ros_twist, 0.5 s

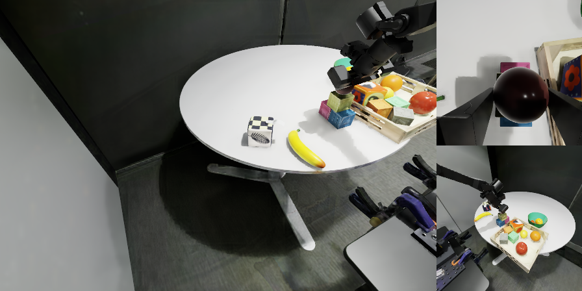R 460 -58 140, 46 -6 -88, -13 -99 0, 49. Camera 42 543 527, 68 -22 -70, -41 -91 -10

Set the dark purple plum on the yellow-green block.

twist: {linear: {x: 0.001, y: 0.000, z: -0.004}, angular: {x: 0.00, y: 0.00, z: 0.00}}
gripper: {position: 0.069}
